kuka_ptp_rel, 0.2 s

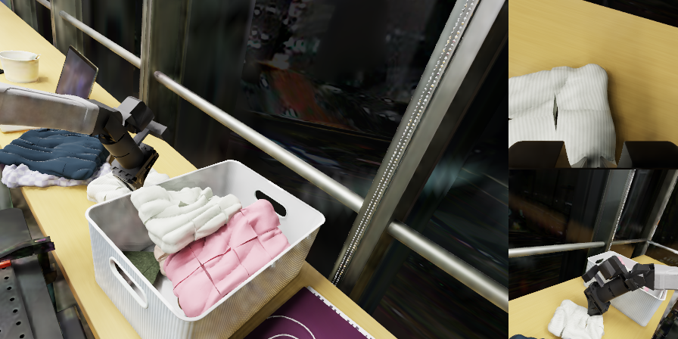R joints 25 156 136 -34 -2 -1, 555 268 43, 51 27 -82, 46 -89 -1, 13. Camera 310 -412 551, 59 64 -48, 79 -57 21

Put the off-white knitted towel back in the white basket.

PTP_REL {A1 0.00, A2 0.76, A3 0.31, A4 0.25, A5 -0.02, A6 0.10}
GRIP(0.0)
